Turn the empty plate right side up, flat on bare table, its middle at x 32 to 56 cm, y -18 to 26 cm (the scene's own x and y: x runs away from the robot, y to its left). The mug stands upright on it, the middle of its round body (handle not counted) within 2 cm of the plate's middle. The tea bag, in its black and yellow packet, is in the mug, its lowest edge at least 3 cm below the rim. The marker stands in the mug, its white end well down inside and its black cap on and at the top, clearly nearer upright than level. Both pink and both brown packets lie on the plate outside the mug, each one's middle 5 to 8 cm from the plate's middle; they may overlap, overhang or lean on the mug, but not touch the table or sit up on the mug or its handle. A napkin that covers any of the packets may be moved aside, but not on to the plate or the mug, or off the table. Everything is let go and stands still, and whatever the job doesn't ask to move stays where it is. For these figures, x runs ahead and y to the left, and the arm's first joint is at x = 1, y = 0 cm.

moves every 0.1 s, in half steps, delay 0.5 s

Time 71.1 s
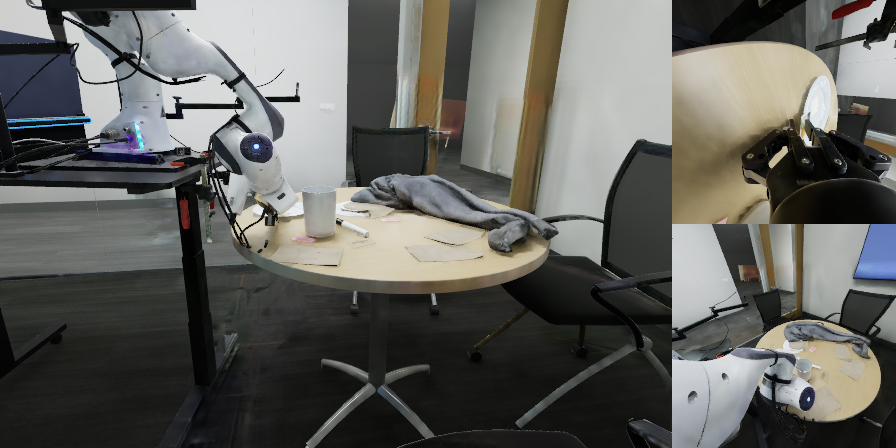C517 R457582524496565576502424565024e389443475

R510488496504500495500
R504492500
R499496503
hold
hold
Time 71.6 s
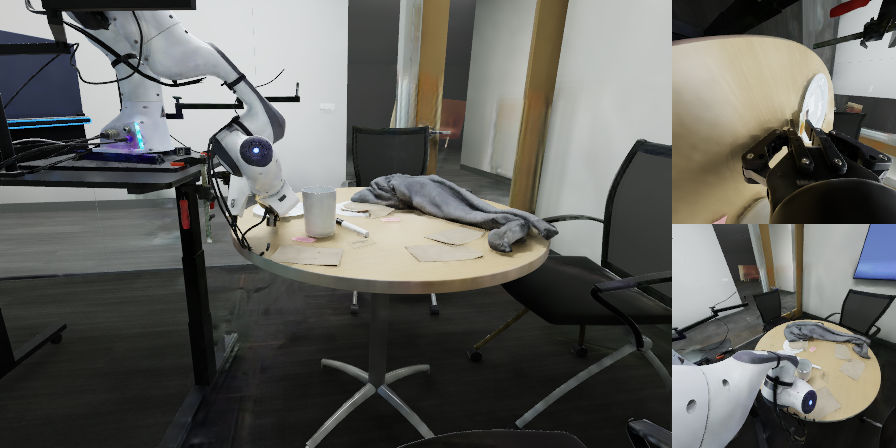C517 R459581524498562578501422562024e388444474

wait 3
R497502502
R498506504
R499508510
R500510514
R502512518
R502512515
R504510514
R505508516
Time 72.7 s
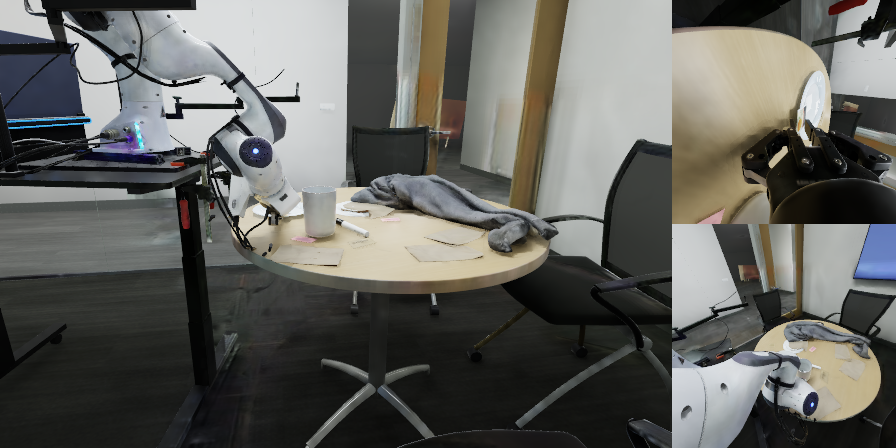C517 R459580524499561579499421561024e388445474

R505508511
R504508507
R506506501
R504506500
R504506500497502502475
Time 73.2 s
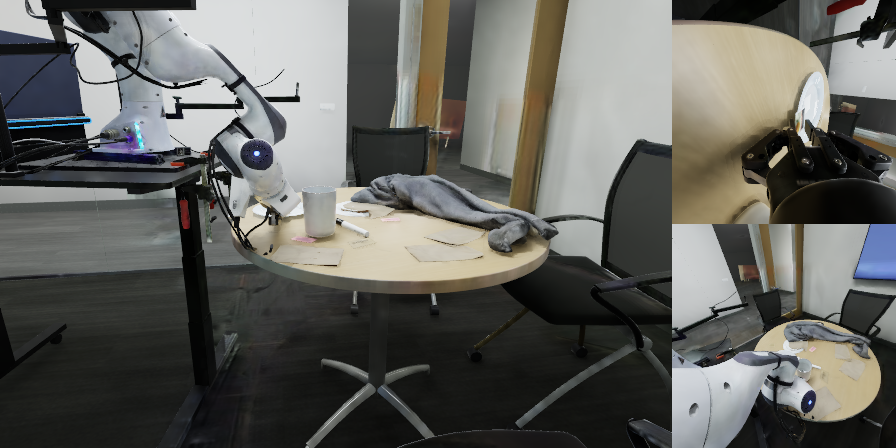C517 R459580527498560580499420560024e388446474

R502504499497502502475
R500502500499502503478
R497502499499502503488
R496502498499500503495
R498502497498500501495
